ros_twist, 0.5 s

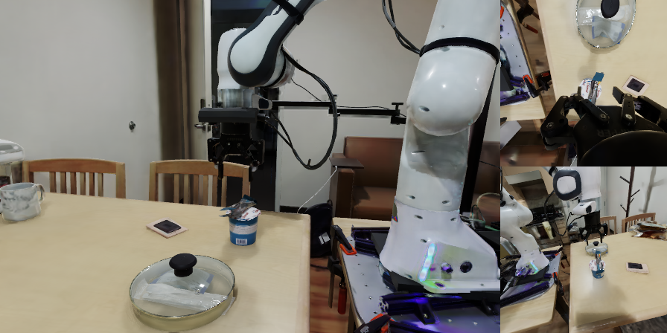R 406 -108 195, -1 3 -100, 100 -9 -1, 75. Camera 257 614 399, 15 -96 -23, -99 -16 2

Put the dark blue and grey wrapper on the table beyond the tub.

twist: {linear: {x: 0.002, y: -0.048, z: -0.032}, angular: {x: -0.01, y: 0.00, z: -0.17}}
gripper: {position: 0.075}
